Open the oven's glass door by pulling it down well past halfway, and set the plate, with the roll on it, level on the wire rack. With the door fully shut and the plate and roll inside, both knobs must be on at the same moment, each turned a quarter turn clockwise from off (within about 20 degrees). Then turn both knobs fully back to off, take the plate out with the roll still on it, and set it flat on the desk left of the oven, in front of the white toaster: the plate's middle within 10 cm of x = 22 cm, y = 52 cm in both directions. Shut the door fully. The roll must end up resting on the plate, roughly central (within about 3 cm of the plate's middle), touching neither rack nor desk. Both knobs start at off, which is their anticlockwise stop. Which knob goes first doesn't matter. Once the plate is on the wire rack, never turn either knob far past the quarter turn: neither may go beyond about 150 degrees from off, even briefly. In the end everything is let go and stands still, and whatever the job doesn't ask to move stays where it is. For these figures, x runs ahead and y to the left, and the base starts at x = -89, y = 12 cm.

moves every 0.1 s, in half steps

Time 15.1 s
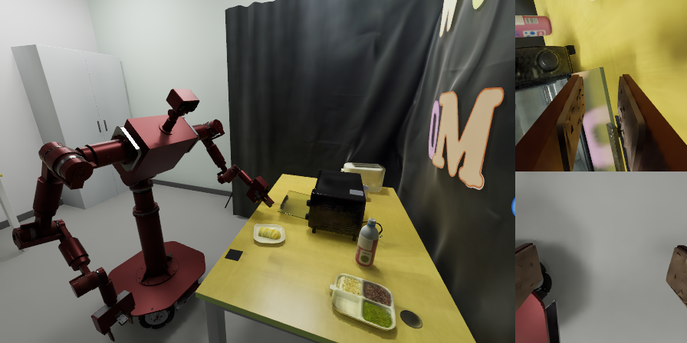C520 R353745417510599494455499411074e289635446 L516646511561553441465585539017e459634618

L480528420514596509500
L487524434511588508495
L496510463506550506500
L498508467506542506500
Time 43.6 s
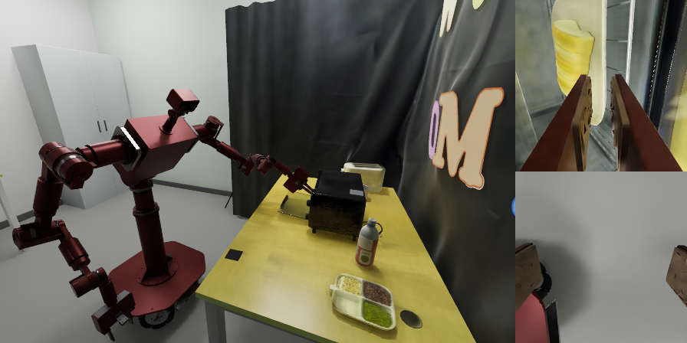C520 R353745417510599494455499411074e289635446 L574632525578556471448583520010e490610610

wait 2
L512508498
L524516498501500502500
L522520495
L520522491
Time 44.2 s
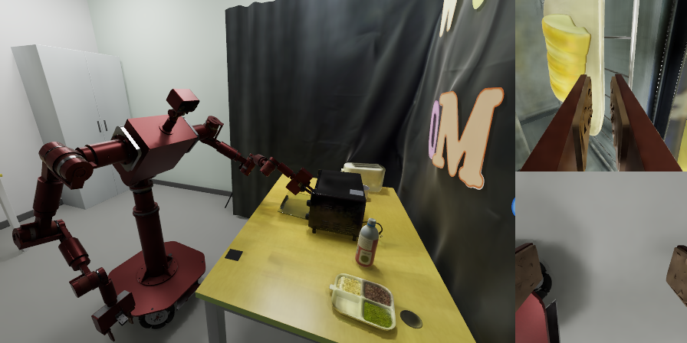C520 R353745417510599494455499411074e289635446 L578636525577557471447582520010e490609608

L521520493
L523514492
L516508492
L506502494
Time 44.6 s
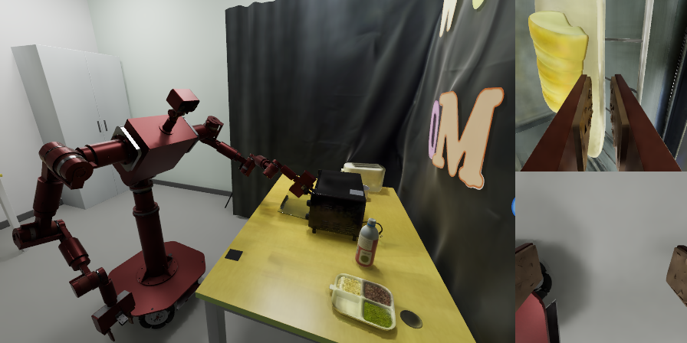C520 R353745417510599494455499411074e289635446 L582639523577557471447582520009e491609606

L502502499500500500490
L500504500500500500490
hold
hold
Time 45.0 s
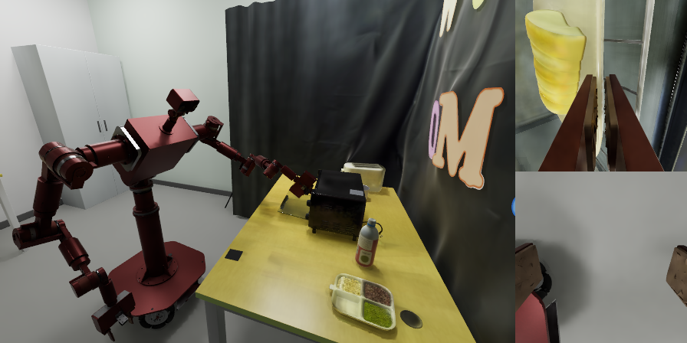C520 R353745417510599494455499411074e289635446 L582639523577557471447582520003e491609606

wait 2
L498494501
L496488502
L474484511
L453482518500498500497
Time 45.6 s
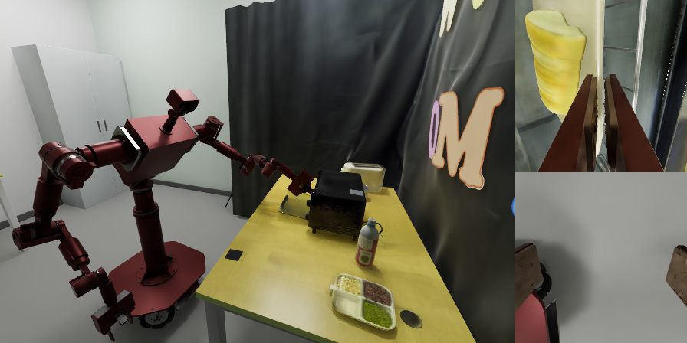C520 R353745417510599494455499411074e289635446 L579636523577557470447582521003e490609607

L428490532
L410494539
L403498543
L401498544
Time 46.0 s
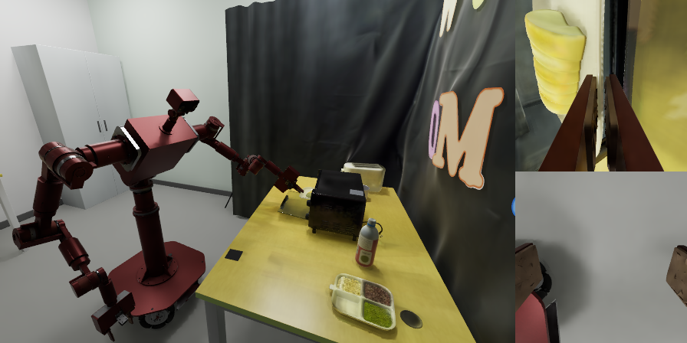C520 R353745417510599494455499411074e289635446 L558634531577557471447582520003e485615618

L402496541
L408498540
L435500530
L458500518e475522509
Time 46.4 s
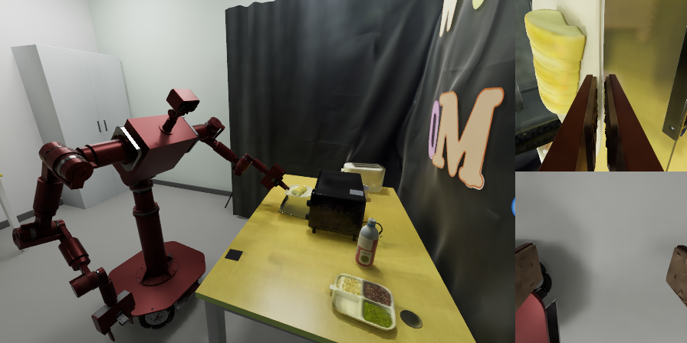C520 R353745417510599494455499411074e289635446 L542633539577557472447582520003e479619625

L482500509e484516500
L495502503
hold
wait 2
L506502515
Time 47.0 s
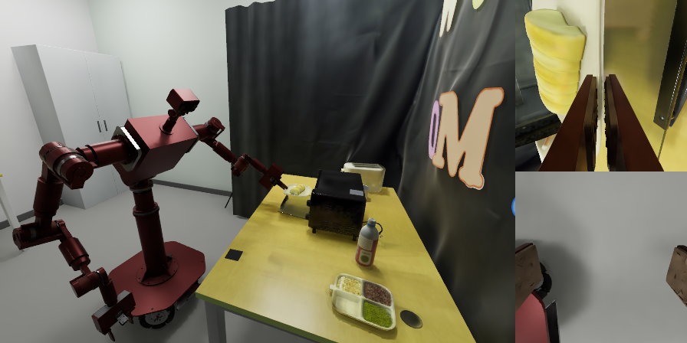C520 R353745417510599494455499411074e289635446 L540634540577557471447582520003e476621627

L510502531500496500497
L519504560500492500497
L526504583500492500497
L533508603500490500497
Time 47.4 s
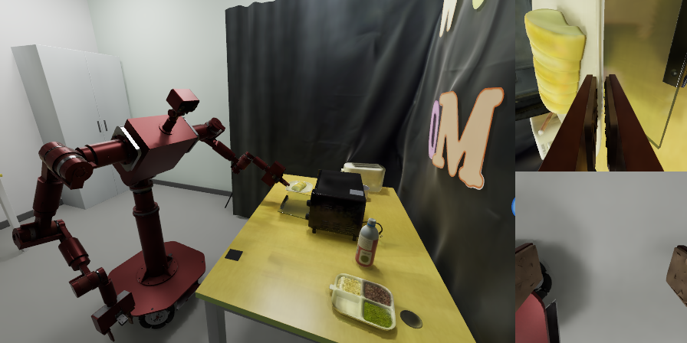C520 R353745417510599494455499411074e289635446 L545634554579557475446583517003e474619637

L535508613500490500497e461486580
L537510616503490501497e459484576
L536512610501488502497
L542518604500488500497
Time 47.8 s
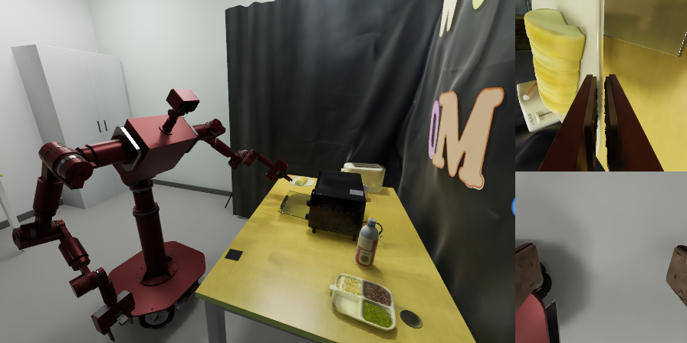C520 R353745417510599494455499411074e289635446 L554636578580557481445582513003e466614653

L548524594500490500497
L558530587501490502497
L562538582501488502497
L561540576501488502497
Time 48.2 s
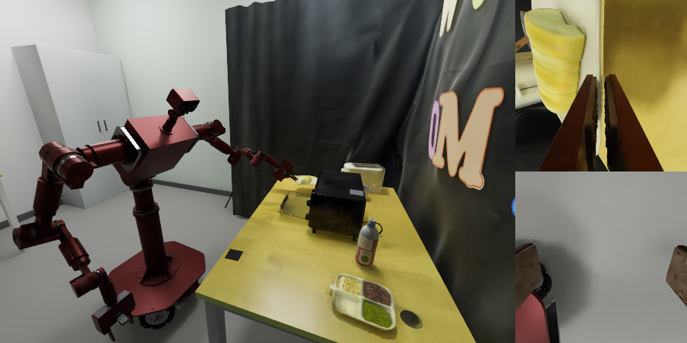C520 R353745417510599494455499411074e289635446 L566643597581558489443582508003e463610661

L560540570501490502497
L549544558500492504497
L541548546500494504497
L528546531500498504497
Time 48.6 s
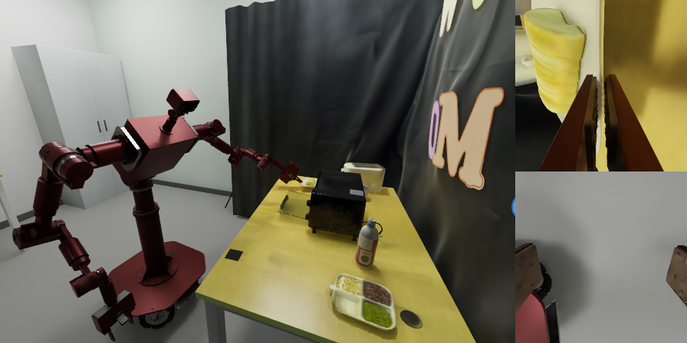C520 R353745417510599494455499411074e289635446 L576653609580560493440580506003e463610661

L514542518501500506497
L506530508
L504518503
L500508500500500500514
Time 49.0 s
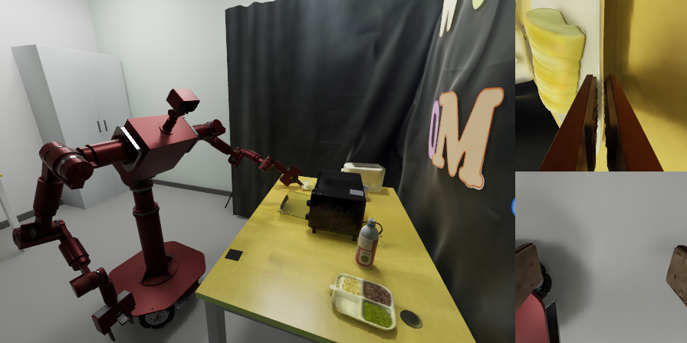C520 R353745417510599494455499411074e289635446 L578658611579562494439579506007e464610660

L497502499500500500514
L498502501500500500507
L498500501
hold
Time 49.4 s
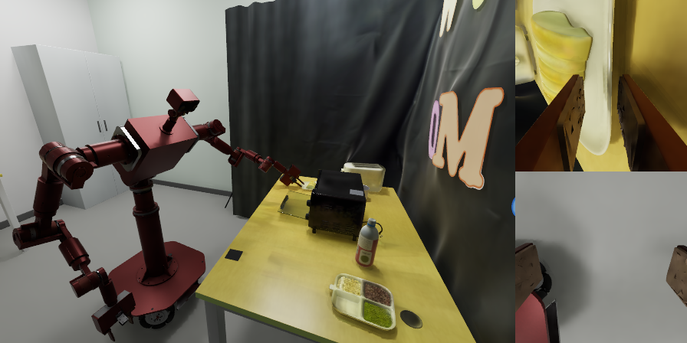C520 R353745417510599494455499411074e289635446 L578658610579561493439579506018e463610660

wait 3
L488492499498498501500
L479484500496498500500
L457472482478492498495
L436462464461486496495
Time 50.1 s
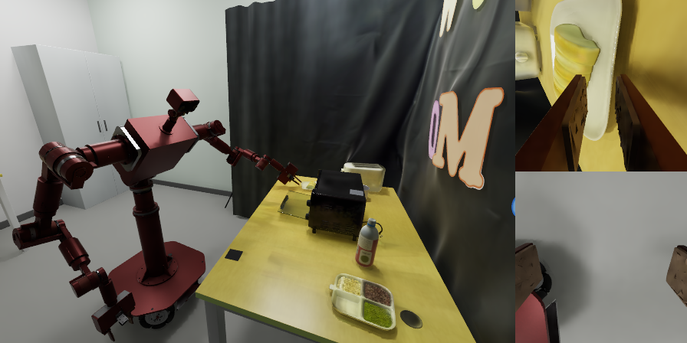C520 R353745417510599494455499411074e289635446 L571652607580559489440580493015e458612662

L422460447441478491492
L415460430426472489493
L416478420424472493492
L424488416420474495493
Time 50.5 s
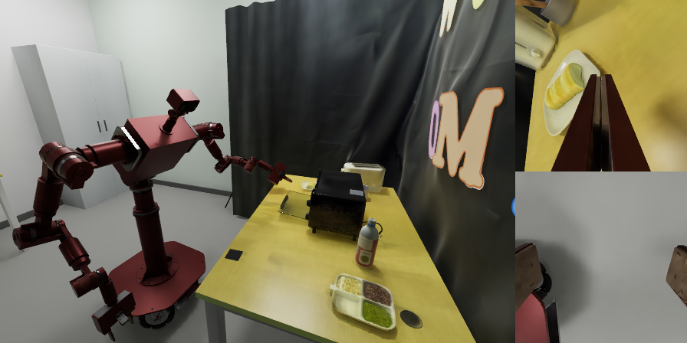C520 R353745417510599494455499411074e290635446 L554644592587543478453564439000e437629653

L431510408420478499500
L438528400420482504500
L454542404429486506500
L468550415436488507500
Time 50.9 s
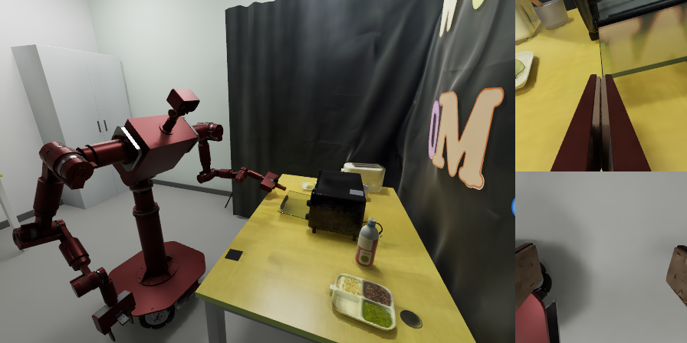C520 R353745417510599494455499411074e290635446 L543651572590530468462517409000e415643626

L499540437455490506500
L526532455475494504500
L539492470489498501500
L541458483
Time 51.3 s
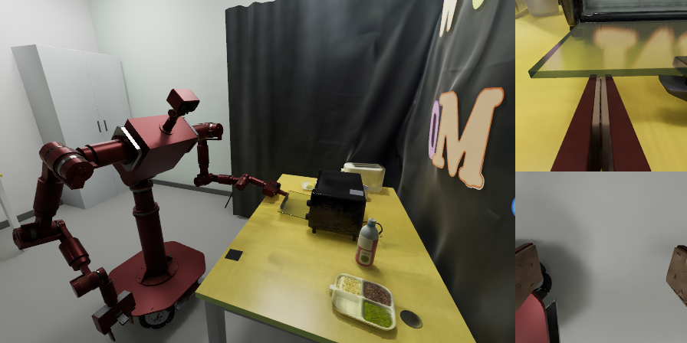C520 R353745417510599494455499411074e290635446 L547654563590527467466501406000e415646612

L535428486
L532410488
L542410485
L551414482
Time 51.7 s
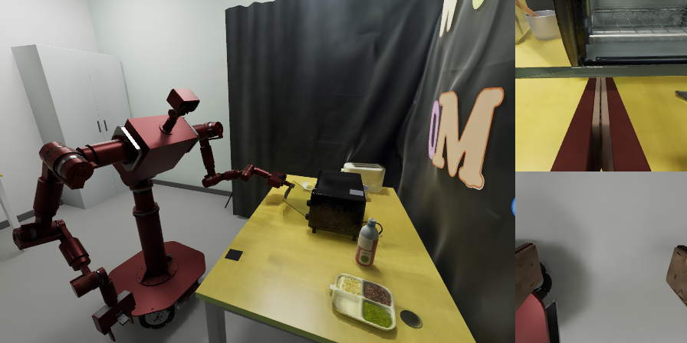C520 R353745417510599494455499411074e290635445 L556637561590527467466501406000e430645612

L563422478
L570430474
L573444475
L576454473
